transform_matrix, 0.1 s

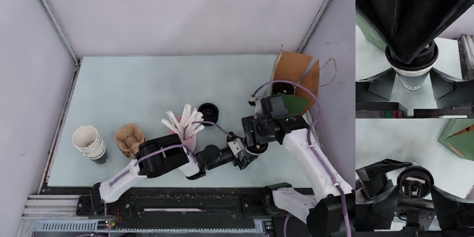R 219 -262 137, 43 9 -90, 22 -98 1, 70. L 210 -253 66, 36 -93 6, -93 -36 0, 75. Camera -171 7 957, 50 3 -86, 1 -100 -3
right matrix: 0.875 0.218 0.432 0.219 0.200 -0.976 0.087 -0.262 0.440 0.010 -0.898 0.137; gripper: 0.070
left matrix: -0.024 -0.934 0.358 0.210 0.053 -0.358 -0.932 -0.253 0.998 -0.003 0.058 0.066; gripper: 0.075

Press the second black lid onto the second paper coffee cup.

right gripper: 0.068
left matrix: -0.024 -0.934 0.357 0.210 0.054 -0.358 -0.932 -0.253 0.998 -0.003 0.059 0.066; gripper: 0.073
